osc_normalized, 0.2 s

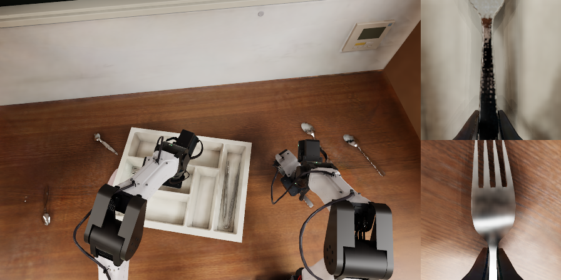R 325 -305 15, 23 -3 -97, 45 -88 13, 7. L 385 100 18, 15 22 -97, 96 -26 9, 14. Camera 59 -16 917, 45 -3 -89, -10 -99 -2

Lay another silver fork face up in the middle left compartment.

[0.000, 0.000, 0.000, -0.001, 0.000, -0.006, 0.92, 0.000, 0.000, 0.000, -0.005, 0.002, 0.001, 0.48]
